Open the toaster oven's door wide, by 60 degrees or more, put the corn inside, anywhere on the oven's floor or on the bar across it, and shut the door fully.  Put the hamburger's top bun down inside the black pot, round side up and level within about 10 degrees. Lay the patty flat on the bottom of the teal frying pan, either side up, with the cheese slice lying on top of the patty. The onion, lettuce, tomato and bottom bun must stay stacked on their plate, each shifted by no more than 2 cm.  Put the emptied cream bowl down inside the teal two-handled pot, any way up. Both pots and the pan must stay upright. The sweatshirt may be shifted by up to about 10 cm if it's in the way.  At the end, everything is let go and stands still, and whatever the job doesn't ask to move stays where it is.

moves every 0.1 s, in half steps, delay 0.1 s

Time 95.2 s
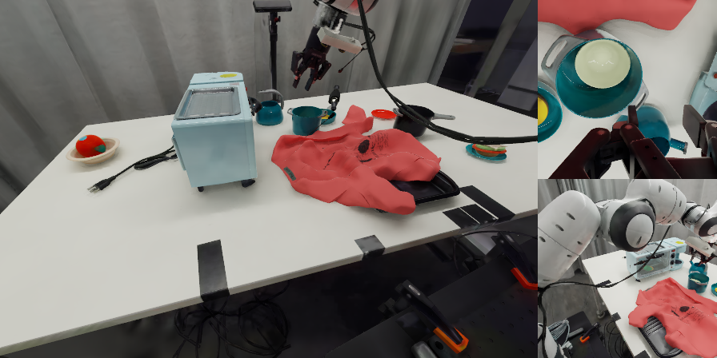C539 R525556443465594505411469466052e582479326

R524484471491504496532
R519504479491504496523
R517508484491504496515
R516502488493504496506
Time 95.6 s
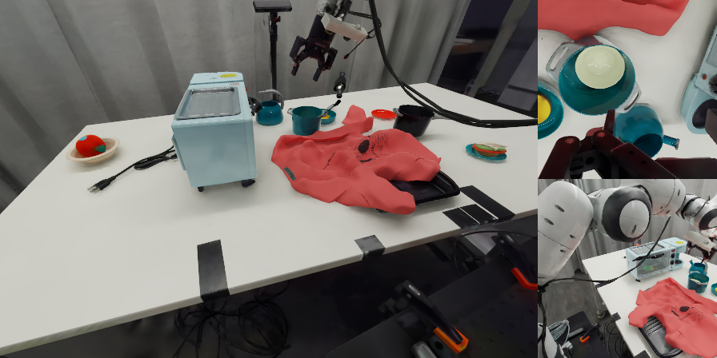C539 R527552440466594504411469466086e583473323

R512496491495504497500
R509492494
R505492497
R501496498
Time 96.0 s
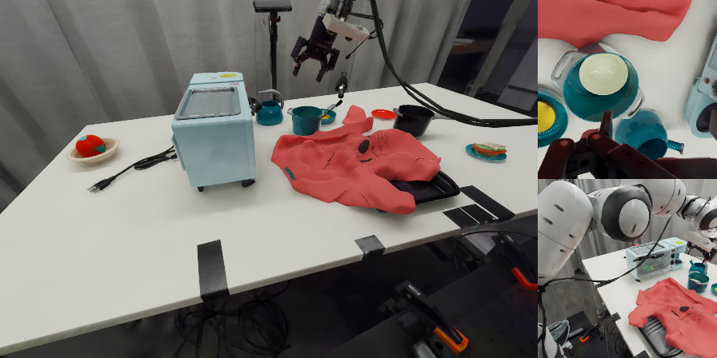C539 R528552439466594502410469468088e583473323

hold
hold
hold
hold
